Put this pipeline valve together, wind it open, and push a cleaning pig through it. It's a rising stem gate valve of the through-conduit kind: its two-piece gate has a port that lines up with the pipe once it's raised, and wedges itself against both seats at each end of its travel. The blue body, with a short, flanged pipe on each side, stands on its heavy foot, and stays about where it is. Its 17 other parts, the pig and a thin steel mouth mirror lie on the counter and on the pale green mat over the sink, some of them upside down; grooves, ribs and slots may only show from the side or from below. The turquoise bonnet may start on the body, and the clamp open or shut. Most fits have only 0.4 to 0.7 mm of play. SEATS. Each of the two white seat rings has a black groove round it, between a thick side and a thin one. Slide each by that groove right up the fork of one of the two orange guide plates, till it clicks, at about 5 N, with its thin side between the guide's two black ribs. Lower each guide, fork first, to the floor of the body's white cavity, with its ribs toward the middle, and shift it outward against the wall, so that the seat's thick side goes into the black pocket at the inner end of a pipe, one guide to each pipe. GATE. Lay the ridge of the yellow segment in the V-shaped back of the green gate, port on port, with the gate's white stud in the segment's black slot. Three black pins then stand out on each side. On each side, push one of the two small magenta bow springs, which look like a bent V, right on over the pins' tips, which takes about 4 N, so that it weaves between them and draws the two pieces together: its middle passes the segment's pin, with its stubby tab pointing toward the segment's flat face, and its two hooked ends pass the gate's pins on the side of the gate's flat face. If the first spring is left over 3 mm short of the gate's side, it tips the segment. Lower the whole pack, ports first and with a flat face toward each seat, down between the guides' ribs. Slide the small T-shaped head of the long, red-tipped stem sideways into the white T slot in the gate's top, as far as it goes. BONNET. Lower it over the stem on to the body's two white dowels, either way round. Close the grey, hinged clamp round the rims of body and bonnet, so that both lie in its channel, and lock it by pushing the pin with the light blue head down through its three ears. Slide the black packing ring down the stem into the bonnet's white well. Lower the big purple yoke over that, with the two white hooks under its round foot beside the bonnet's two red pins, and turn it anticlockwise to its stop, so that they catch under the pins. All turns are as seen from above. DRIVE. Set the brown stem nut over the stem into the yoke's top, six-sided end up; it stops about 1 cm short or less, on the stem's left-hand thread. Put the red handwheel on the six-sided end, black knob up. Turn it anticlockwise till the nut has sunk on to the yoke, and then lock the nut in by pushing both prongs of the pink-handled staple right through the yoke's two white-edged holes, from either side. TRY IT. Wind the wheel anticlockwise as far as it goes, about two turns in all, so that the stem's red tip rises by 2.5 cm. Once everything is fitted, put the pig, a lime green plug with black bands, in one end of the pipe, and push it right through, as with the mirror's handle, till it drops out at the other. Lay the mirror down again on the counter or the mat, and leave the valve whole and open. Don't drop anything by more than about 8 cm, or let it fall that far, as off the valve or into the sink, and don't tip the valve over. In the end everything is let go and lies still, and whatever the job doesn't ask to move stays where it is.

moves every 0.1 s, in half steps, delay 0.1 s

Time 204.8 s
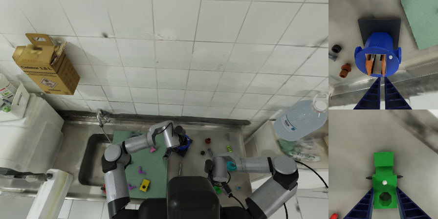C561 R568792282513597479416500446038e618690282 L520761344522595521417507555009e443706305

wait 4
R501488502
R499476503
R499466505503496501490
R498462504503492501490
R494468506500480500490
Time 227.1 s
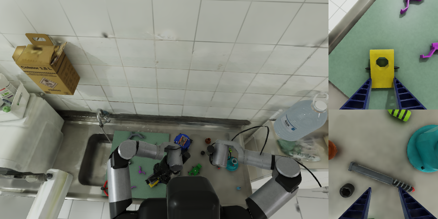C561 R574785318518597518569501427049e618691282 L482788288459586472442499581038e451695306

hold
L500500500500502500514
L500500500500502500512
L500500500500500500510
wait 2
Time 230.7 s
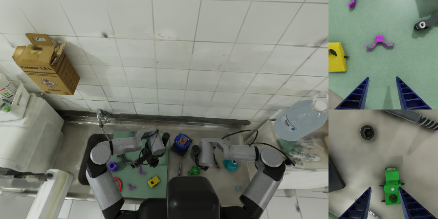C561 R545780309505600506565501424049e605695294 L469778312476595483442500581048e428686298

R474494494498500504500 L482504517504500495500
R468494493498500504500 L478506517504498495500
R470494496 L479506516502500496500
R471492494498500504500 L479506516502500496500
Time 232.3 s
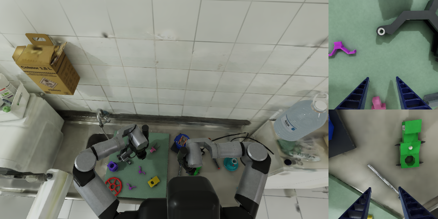C561 R523777303496600499563502422049e593698302 L455781326488599491442501582048e414688291

R471496494498502504500 L489502513504498495500e482512489
R469496495 L486502512502500496500
R469496495498500504500 L488500511502500496500
R468496493 L489500513503498494500
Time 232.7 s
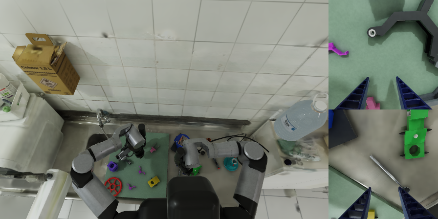C561 R517777301494600497562502422049e589699303 L453781328491599493442501582048e412689289

R468496493498502504500 L487500514503498494500
R470496492e482514505 L486502512
R476496495499502503500e486514503 L490502510501500497500
R476498495498500504500 L496500505
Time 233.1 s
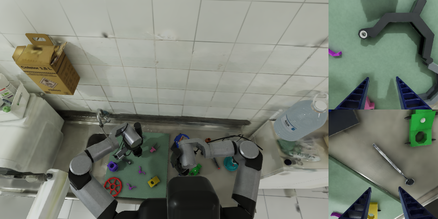C561 R512776299492600496562502421049e585701304 L451782330494600494442501582048e410689288

R473500497498500504500
R470500492498502504500
R470498492498502504500
R469498495499500505500
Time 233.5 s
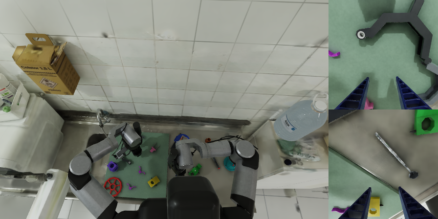C561 R507776297489599494561501421049e582702305 L450782331495600494442501582048e410690288

R469498495
R470498492498502504500
R475498496
R476500495498502504500
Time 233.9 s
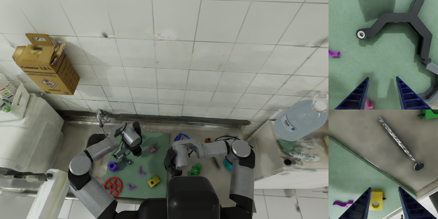C561 R501776296487599492560502420049e578704306 L450782331495600495442501581048e410689288

R473502493
R470504492498502504500
R471504494498500504500
R476504495498500504500
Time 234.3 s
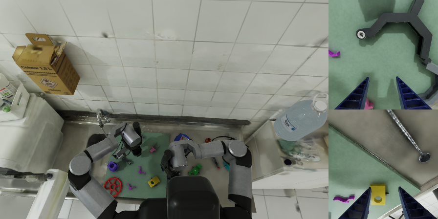C561 R496777294484598490560501420049e575705306 L450782331495600495442501581048e410689287

R478504494
R479504496499502503500
R481504495e488518500
R485504497499502503500e490518499
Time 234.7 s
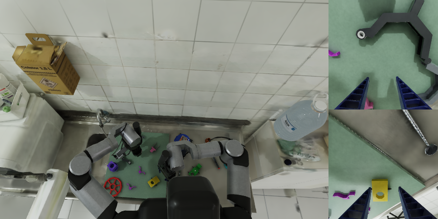C561 R492778292483598489559502419049e572706307 L450782331495600495442501581048e410689287

R487502498
R488502500
R487502498498500501500
R487502498
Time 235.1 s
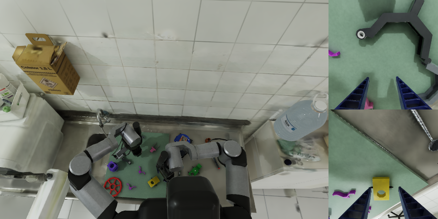C561 R489778292481598488559501419049e571709306 L450782331495600495442501581048e410689287

R487504498499500503500
R489504497
R492504498498502501500
R492504498
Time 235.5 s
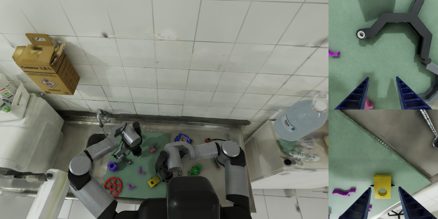C561 R487779291480597487559501419049e570709306 L450782331495600495442501581048e410689287

R492504498
R492502498
R493502500499500503500
R493502500
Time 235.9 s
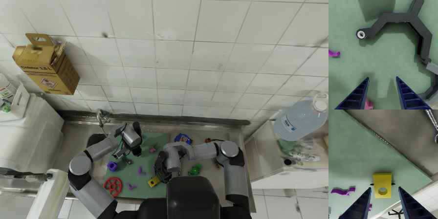C561 R486779290479597486558501419049e569710306 L450782331495600495442501581048e410689287

R493504500
R491504501
R493504500
R493502500
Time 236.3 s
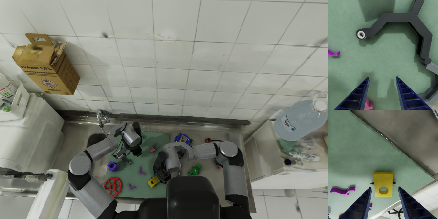C561 R485780290479597486558501419049e568711306 L450782331495600495442501581048e410689287

R493502500498500501500
R494502501
hold
hold
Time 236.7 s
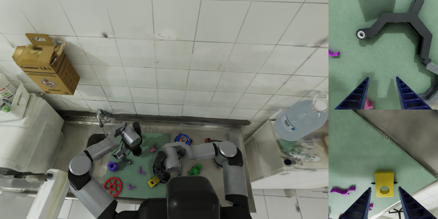C561 R484780290479597485558501419049e567711306 L450782331495600495442501581048e410689287

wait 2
R496514498
R495524496
R496526498
R497520499
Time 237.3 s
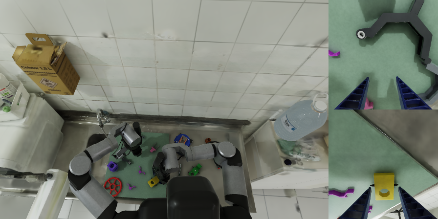C561 R483784289478597485558500419049e567713306 L450782331495600495442501581048e410689287

R497516499
R497514499
R497514499
R500510500
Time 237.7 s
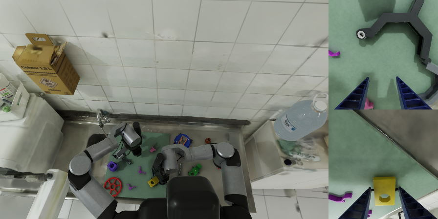C561 R482787289478597485558500419049e566715306 L450782331495600495442501581048e410689287

R500508500
R498510501
R497512499
R498508501
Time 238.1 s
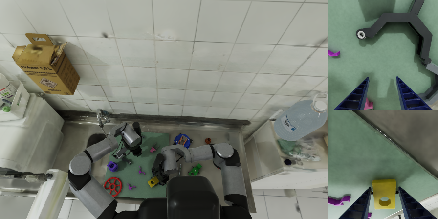C561 R482788288479597485558500419049e566715305 L450782331495600495442501581048e410689287

hold
R499500503500500500460
R500500500500500500460
R500500500500500500463
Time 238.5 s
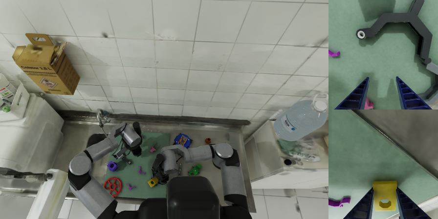C561 R482789289479597485558500419038e565716305 L450782331495600495442501581048e410689287

R500500500500500500463
R500500500500500500463
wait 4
R501488502
R499474503503500501490
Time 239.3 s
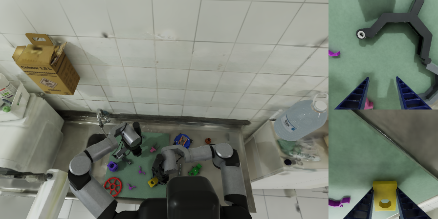C561 R482788288479597485558500419038e566715306 L450782331495600495442501581048e410689287

R507458505
R515452505
R536456511503498498490
R555462512506496499490
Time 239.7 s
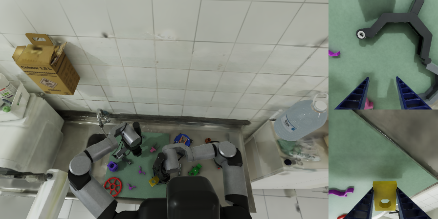C561 R486780290479597486559501419038e570711306 L450782331495600495442501581048e410689287

R558468513506496499490
R560476512505496497490
R565482513505496497490e552496491
R571484515504496495490e558498488
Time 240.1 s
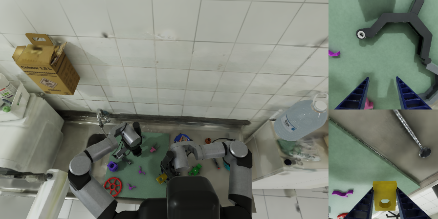C561 R499775293481598490561504421038e580707305 L450782331495600495442501581048e410689287

R541490507
R542494508503498498490
R560498512505496497490
R573498516506496494490
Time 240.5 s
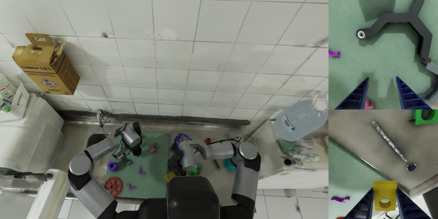C561 R510774295484598493563505422038e588706303 L450782331495600495442501581048e410689287

R542498506
R541502507502498496490
R559508510503496494490
R572510514504496491490
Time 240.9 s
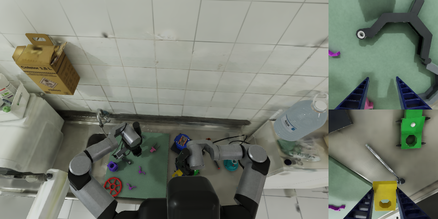C561 R521775297488599495565504424038e597705300 L450782331495600495442501581048e410689287

R544506509504498495490
R542512508503498494490e527510482
R552518510503496494490e528512481
R552520510503498494490
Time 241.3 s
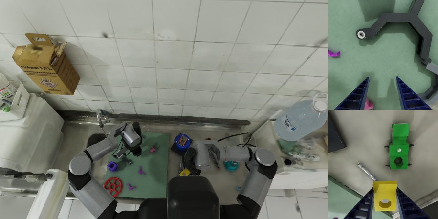C561 R532777299493600497567503426038e603704296 L450782331495600495442501581048e410689287

R540514509503498494490
R524508505
R521510504501498497490
R521512504501498497490
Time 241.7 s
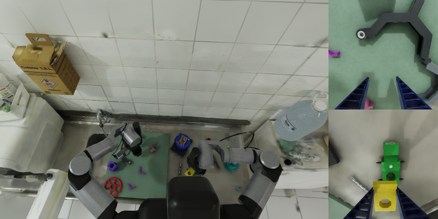C561 R538780301496600499568502427038e607705293 L450782331495600495442501581048e410689287

R520512502502498496490
R514510504
R512508500501498497490
R511506503
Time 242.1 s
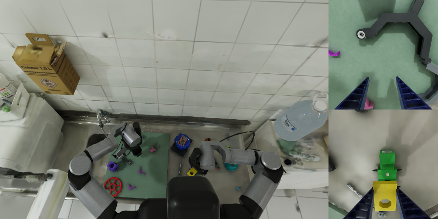C561 R541782301498600500569501428038e609705292 L450782331495600495442501581048e410689287

R511506503
R511506503501500497490
R511506503
R508504502
